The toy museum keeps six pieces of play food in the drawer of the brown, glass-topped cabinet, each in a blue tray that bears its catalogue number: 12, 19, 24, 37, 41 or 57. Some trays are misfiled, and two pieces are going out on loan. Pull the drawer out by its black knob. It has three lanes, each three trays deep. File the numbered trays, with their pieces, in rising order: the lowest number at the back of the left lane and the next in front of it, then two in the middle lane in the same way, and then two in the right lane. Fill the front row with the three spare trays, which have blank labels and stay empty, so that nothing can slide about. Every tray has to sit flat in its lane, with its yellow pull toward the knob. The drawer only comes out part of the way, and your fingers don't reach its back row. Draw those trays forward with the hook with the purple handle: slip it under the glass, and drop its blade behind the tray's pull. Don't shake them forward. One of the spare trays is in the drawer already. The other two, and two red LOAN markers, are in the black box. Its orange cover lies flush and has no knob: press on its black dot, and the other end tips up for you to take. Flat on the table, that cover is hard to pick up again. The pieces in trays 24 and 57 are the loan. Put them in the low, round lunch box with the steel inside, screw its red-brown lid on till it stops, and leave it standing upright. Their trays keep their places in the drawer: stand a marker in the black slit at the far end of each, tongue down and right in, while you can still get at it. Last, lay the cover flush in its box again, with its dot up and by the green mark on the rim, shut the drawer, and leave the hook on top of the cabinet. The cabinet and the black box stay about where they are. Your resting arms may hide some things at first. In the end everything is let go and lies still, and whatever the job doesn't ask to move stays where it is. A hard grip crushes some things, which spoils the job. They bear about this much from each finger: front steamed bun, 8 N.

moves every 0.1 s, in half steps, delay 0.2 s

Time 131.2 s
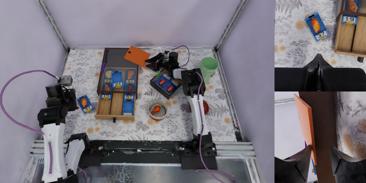C560 R513727441416519551514598486041 L419689346493571570600500509000

R516426489
R523394486
R528366482
R537374479502506489500
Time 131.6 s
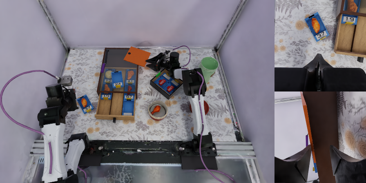C560 R514725440416518551514598488041 L419689346493571570600500509000

R542396475499512478500
R544446471495518466500
R546490472491524459500
R549524474488530452500
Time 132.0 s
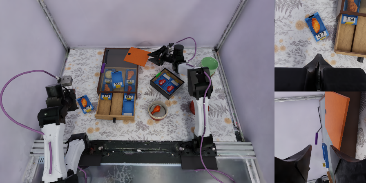C560 R517707439417519553517598492041 L419689346493571570600500509000

R552538474485532448500
R555534473486532447500
R553524472489532446500
R548518469491530447500
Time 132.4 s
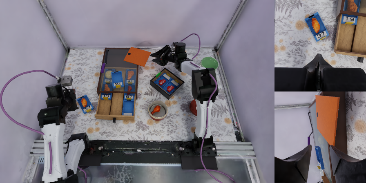C560 R523708436429537561535592485041 L419689346493571570600500509000

R545518467489530446500
R547520466489530446500
R551524464487532445500
R556522464487532445500
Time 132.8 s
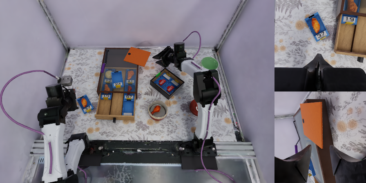C560 R527711434447553567553582477041 L419689346493571570600500509000

R560520462487532445500
R560518462487532445500
R561512463487532445500
R562504466489532446500
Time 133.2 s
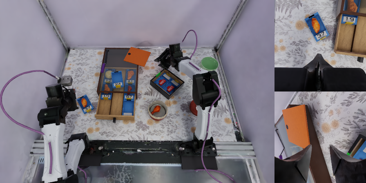C560 R531715431469566568567566466041 L419689346493571570600500509000

R562494468492532445500
R564486474495532445500
R565486472495534445500
R566492471492534445500
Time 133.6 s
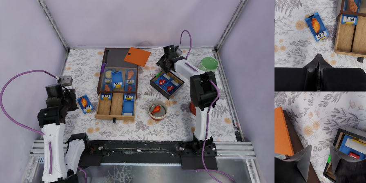C560 R536720427494575566576546454041 L419689346493571570600500509000

R567500469489534446500
R559506474490528456500
R558518472488528459500
R555524469486528463500
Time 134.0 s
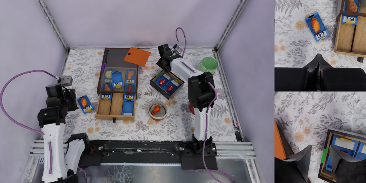C560 R541717425516575565579529446041 L419689346493571570600500509000

R551518471487528464500
R543512473491524469500
R543508473491522469500
R544506471491522469500
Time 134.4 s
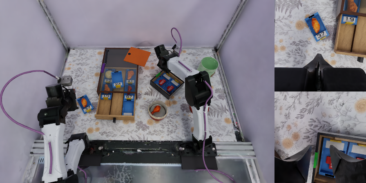C560 R544720424532574559578515439041 L419689346493571570600500509000

R545506474492524467500
R540506473494520472500
R537504476495518478500
R533500478496514483500
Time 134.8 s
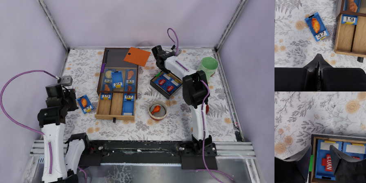C560 R547721423542572555576506435041 L419689346493571570600500509000

R530496483498512485500
R526498485499510487500
R523498486499510487500
R520500487499508490500
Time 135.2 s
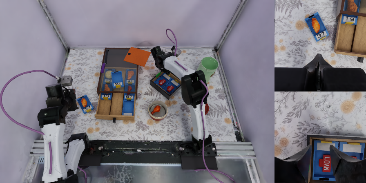C560 R548721421546571553574502433041 L419689346493571570600500509000

R515500491500506493500
R508500495
R503502495
R500502496
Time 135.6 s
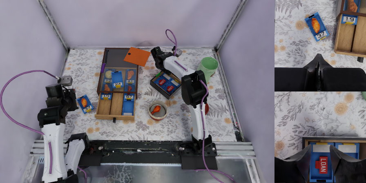C560 R551721420551569551572499430041 L419689346493571570600500509000

R499502497
R499504497
hold
R499504497
R499504497
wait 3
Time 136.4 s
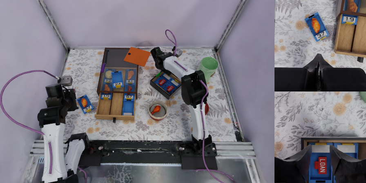C560 R551721420552569551571498430041 L419689346493571570600500509000

hold
R498498503
R497510501
R496522500
R496536500
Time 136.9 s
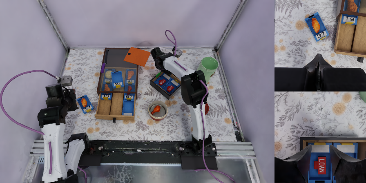C560 R551721420552569550571498430041 L419689346493571570600500509000

R493538500
R492534505
R494532506
R494532506
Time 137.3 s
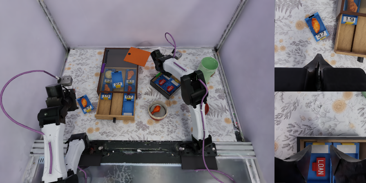C560 R551725419552569550571497430041 L419689346493571570600500509000

R497534505
R496532502
R496532502
R496530502
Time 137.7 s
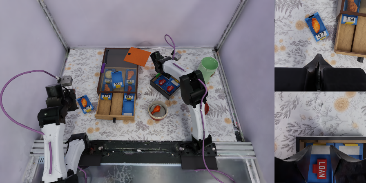C560 R551728419552569551571498430041 L419689346493571570600500509000

R496526502
R497522501
R497516501
R497514501
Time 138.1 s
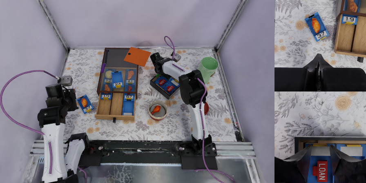C560 R551731419552569551571499430041 L419689346493571570600500509000

R497512501
R497512501
R497512501
R499508502
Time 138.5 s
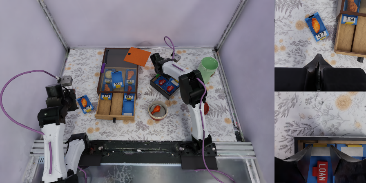C560 R551731419551569551571499430041 L419689346493571570600500509000

hold
hold
hold
R499498502500500500460
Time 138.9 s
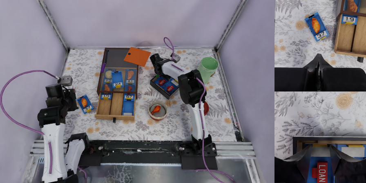C560 R551733419552569551571498430041 L419689346493571570600500509000

R499498502500500500460
R499498502500500500472
R500498500500500500472
R500498500500500500472
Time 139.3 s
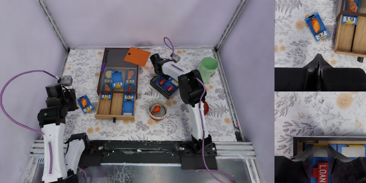C560 R551733419552569551571498430030 L419689346493571570600500509000

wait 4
R500478500
R500460500
R500420500
R498386499502498501490
R499370478502482501490
R504366455502468501490
R504372434502454501490
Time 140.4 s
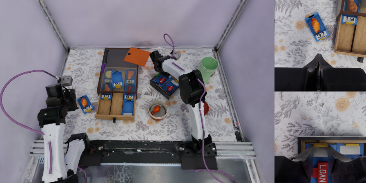C560 R550726420552569550571497430030 L419689346493571570600500509000

R502384430503444502490
R495412437505440503490
R491436440505436503490
R489452443506434502490
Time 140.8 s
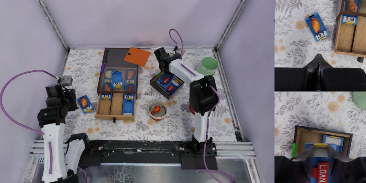C560 R552711409542570557582497443030 L419689346493571570600500509000

R487456445506434502490
R488458448510434504490
R489462450511434505490
R493470448511434505490
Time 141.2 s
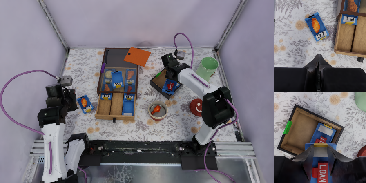C560 R552707398525572564595496468030 L419689346493571570600500509000

R491472447510434504490
R493474448511434505490
R489476446511432505490
R490480441511432505490
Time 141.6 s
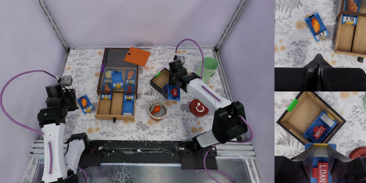C560 R552705387504573568600498496030 L419689346493571570600500509000

R488480440511430505490
R486480439511430505490
R488484436510430504490
R487490430508430503490
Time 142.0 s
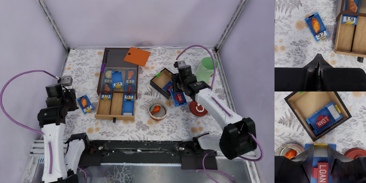C560 R552704377484573567597500523030 L419689346493571570600500509000

R487498423506428502490
R486508420503428502490
R487514419503428502490
R486526418504428505490
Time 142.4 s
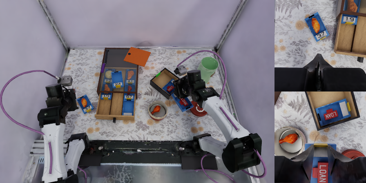C560 R553703368466571561587500549030 L419689346493571570600500509000

R485536415504428505490
R484550417506428506490
R483556418506430506490
R482544439506444509490
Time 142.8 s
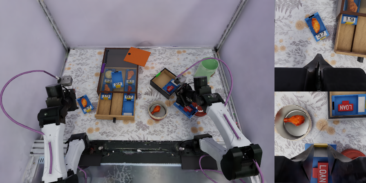C560 R554707357451573548571501571030 L419689346493571570600500509000

R481546443508446510490
R483550449510448511490
R484554450510452511490
R483556459507462511490
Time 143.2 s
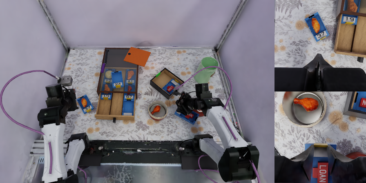C560 R554716348441574534552503585030 L419689346493571570600500509000

R482548472509470513490
R484542485509478513490
R484532495511484512490
R485518502513486513490
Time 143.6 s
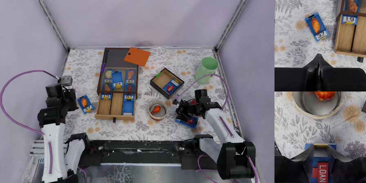C560 R554726341437574524540505592030 L419689346493571570600500509000

R483512504513490513490
R483512504510490514490
R483514501509492513490
R484514499507492511490
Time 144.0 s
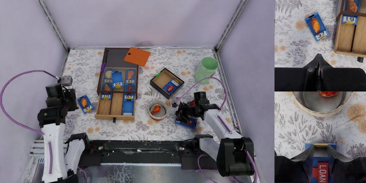C560 R554730341436574523537503593030 L419689346493571570600500509000

R484514499507494511490
R486512500507494511490
R487510499507494511490
R487504499507494511490
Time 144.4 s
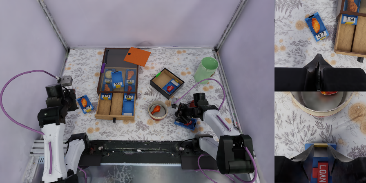C560 R554733341436573523536502593030 L419689346493571570600500509000

R487498499507494511490
R485496498506494513490
R486496496504494512490
R484496495504494512490
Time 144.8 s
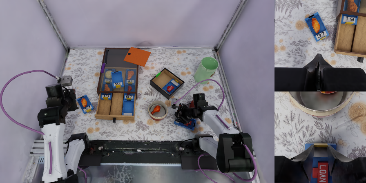C560 R554734342436573524536502593030 L419689346493571570600500509000

R487496494504494509490
R490496496504496509490
R493496496501496506490
R497496498501498503516
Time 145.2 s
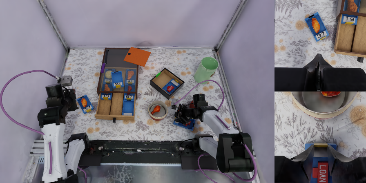C560 R553734341433571523534502594030 L419689346493571570600500509000

R497498501502498501516
R500498500500500500515
hold
hold
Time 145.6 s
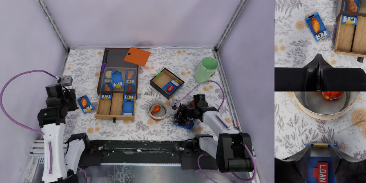C560 R552734341431569523533502594043 L419689346493571570600500509000

hold
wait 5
R502482501
R502464501
R507446504499512494506
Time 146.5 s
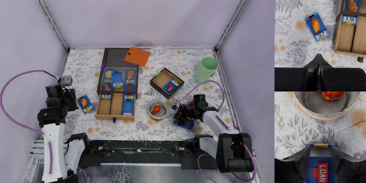C560 R552734341431569523533502594044 L419689346493571570600500509000

R512432507497522489506
R518452502491536485511
R521478497484546480507
R526502493480554480510
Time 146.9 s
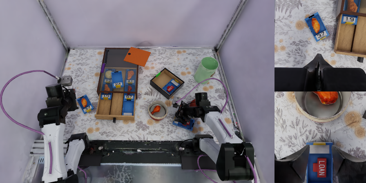C560 R552726342433569528537499593050 L419689346493571570600500509000

R530510498478558479506
R534510502480562480506
R536512504480564480500
R535508505480564480500
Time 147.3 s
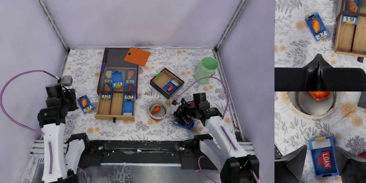C560 R554724341445576534554501584061 L419689346493571570600500509000

R533504507481564481500
R534500510483564482500
R534496514485564483500
R533494516486564484500
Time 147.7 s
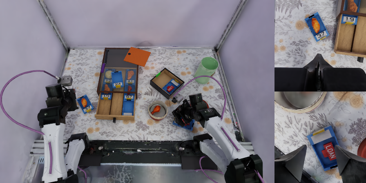C560 R557726339460584537573504569062 L419689346493571570600500509000

R531496515485564483500
R529494514486562484500
R529494514485562486500
R530492512487562487500
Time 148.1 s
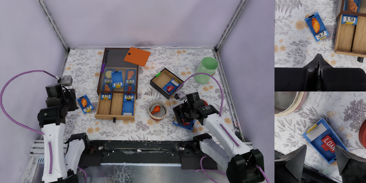C560 R561727339476590536588505547062 L419689346493571570600500509000

R529492511486560489500
R529492511486560489500
R529494511485560490500
R530496509485560490500
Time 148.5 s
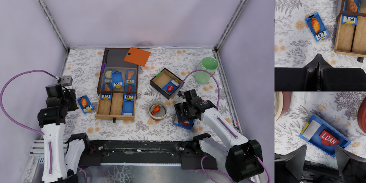C560 R563728338488595530597505524062 L419689346493571570600500509000

R532496509485562490500
R531496508484560492500
R531496508484560492500
R528496508485556493500
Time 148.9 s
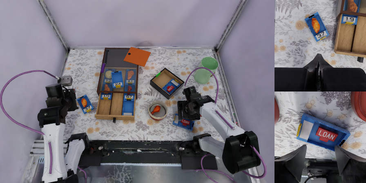C560 R566728338496598521600504499062 L419689346493571570600500509000

R526496507485552493500
R522494507491538492500
R517494506495524492500
R514494509501514491500
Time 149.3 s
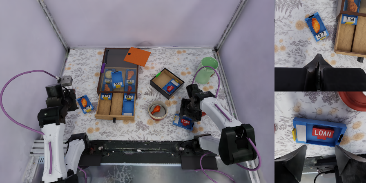C560 R568728337500599512597504475062 L419689346493571570600500509000

R512494510501510491500
R512494510503508492500
R514494511503508492500
R512496510503506492500
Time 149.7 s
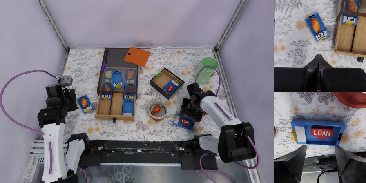C560 R569728338500599511595503469062 L419689346493571570600500509000

R509498508502504494500
R507500504
hold
hold
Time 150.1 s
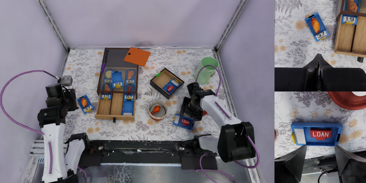C560 R570728339503599512594501467062 L419689346493571570600500509000

hold
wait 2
R499510502491500504500
R500520504482500510500
R498528506475500513500
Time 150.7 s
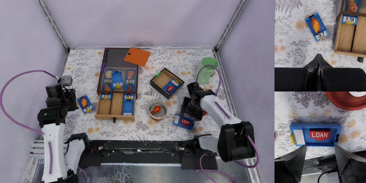C560 R570728339504599512594500466062 L419689346493571570600500509000

R494528506475498517500
R489520507481494519500
R486514508487494518500
R486514508488494519500
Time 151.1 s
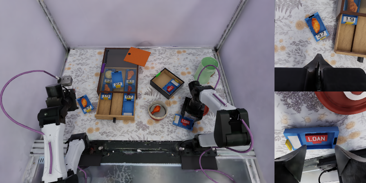C560 R572732339503600498592497462062 L419689346493571570600500509000

R487514506488494519500
R487516506487494518500
R488514504488494516500
R486508503493494515500
